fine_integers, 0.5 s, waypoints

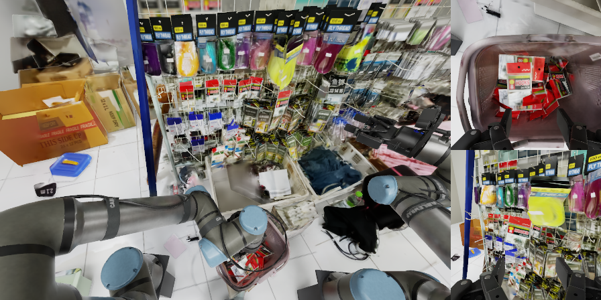R 410 -302 897, 67 73 -13, 74 -67 0, 72. L 109 -16 473, 0 -6 -100, 58 -81 5, 64. Camera -83 75 1274, 66 3 -75, 8 -100 2
40993,-30246,89676,-18563,-8198,-16290,7201,10860,-1581,47297,29397,9365,-213,6407

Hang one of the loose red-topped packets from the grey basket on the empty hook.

40994,-30258,89664,-18679,-8144,-16225,7260,9430,206,46725,29913,9676,-33,6417
